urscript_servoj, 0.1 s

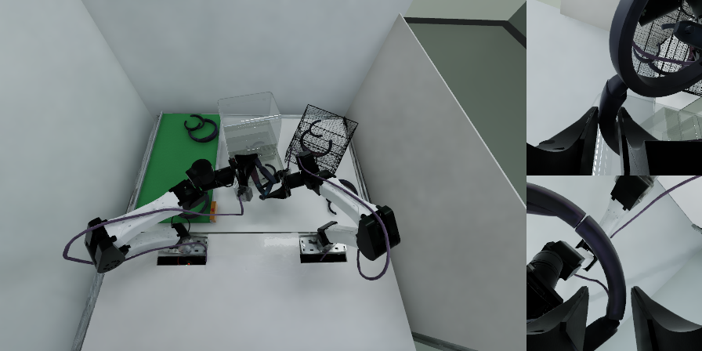R joints 23 69 42 -21 -63 92, 152 -42 242, -13 93 -34, -70 -33 -64, 36. L joints -45 57 44 16 20 68, 218 -1 358, 33 -94 3, -34 -15 -93, 15. Camera -164 1 964, 47 -4 -88, -2 -100 4
servoj([0.4030, 1.1966, 0.7299, -0.3593, -1.0962, 1.6129]) # right
rq_move(153) # right
servoj([-0.7902, 0.9962, 0.7615, 0.2749, 0.3556, 1.1837]) # left
rq_move(212) # left

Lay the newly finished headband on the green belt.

servoj([0.3950, 1.2086, 0.7409, -0.3869, -1.1067, 1.6006]) # right
rq_move(152) # right
servoj([-0.7831, 0.9954, 0.7615, 0.2817, 0.3626, 1.1765]) # left
rq_move(255) # left
